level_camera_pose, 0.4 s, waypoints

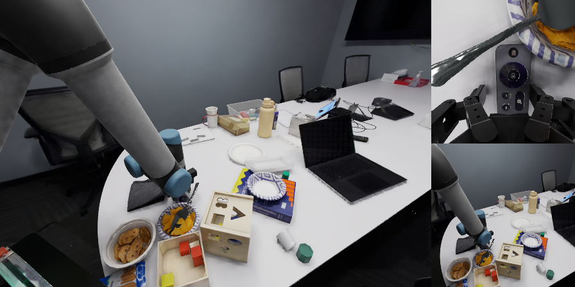R -173 564 501, -1 100 0, -76 0 -65, 60. Camera 581, -2 53 85, 100 4 0
R457641375499600500424500435060

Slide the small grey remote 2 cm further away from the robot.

R457641376499600500424500435063
